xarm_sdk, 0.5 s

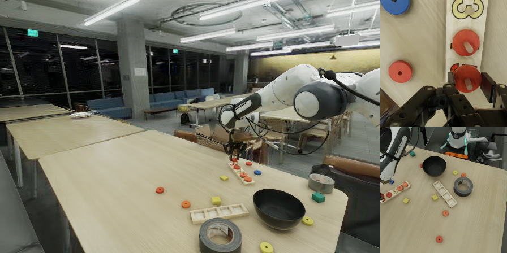R 699 -299 54, 3 -3 -100, 57 82 -1, 36. Camera 189 554 508, 69 -68 -26, -71 -71 -1
arm.set_servo_cartesian([699.1, -299.2, 54.1, -179.7, 2.4, 145.3])
arm.set_gripper_position(361)

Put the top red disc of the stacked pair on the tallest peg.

arm.set_servo_cartesian([690.4, -295.3, 32.9, -180.0, 1.1, 145.3])
arm.set_gripper_position(198)
